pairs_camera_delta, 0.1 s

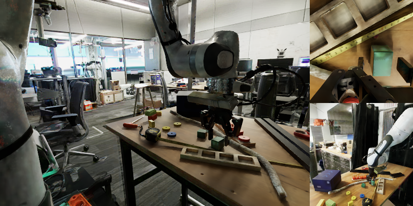R 219 129 557, 3 98 22, -64 -15 76, 53. Camera 280, -3 -98 -22

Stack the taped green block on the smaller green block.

position x=+2 y=+1 z=+1 rotation rx=+0.1 ry=+0.3 rz=-0.2 grip=-1
